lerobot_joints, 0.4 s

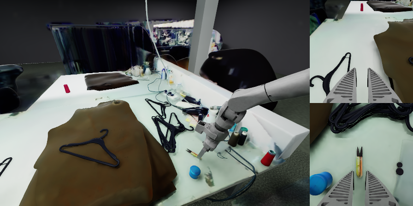R joints 38 -49 -142 -100 90 -39 6, 355 -244 31, 14 15 -98, 75 -67 0, 33. L joints 114 40 -67 -107 -42 61 -24, 198 724 166, 67 22 -71, 31 -95 0, 33. Base. Camera -120 23 649, 87 -1 -50, -1 -100 0
{"right_j1.pos": 38.3, "right_j2.pos": -49.1, "right_j3.pos": -142.2, "right_j4.pos": -99.6, "right_j5.pos": 90.0, "right_j6.pos": -38.8, "right_j7.pos": 5.9, "right_grip.pos": 28, "left_j1.pos": 113.8, "left_j2.pos": 40.2, "left_j3.pos": -66.6, "left_j4.pos": -107.4, "left_j5.pos": -42.0, "left_j6.pos": 61.1, "left_j7.pos": -24.2, "left_grip.pos": 27, "forward.pos": 0.0, "left.pos": 0.0, "turn_left.pos": 0.0}

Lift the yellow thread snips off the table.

{"right_j1.pos": 37.1, "right_j2.pos": -48.7, "right_j3.pos": -142.0, "right_j4.pos": -99.0, "right_j5.pos": 90.3, "right_j6.pos": -38.3, "right_j7.pos": 5.2, "right_grip.pos": 29, "left_j1.pos": 113.8, "left_j2.pos": 40.2, "left_j3.pos": -66.6, "left_j4.pos": -107.4, "left_j5.pos": -42.0, "left_j6.pos": 61.1, "left_j7.pos": -24.2, "left_grip.pos": 28, "forward.pos": 0.0, "left.pos": 0.0, "turn_left.pos": 0.0}
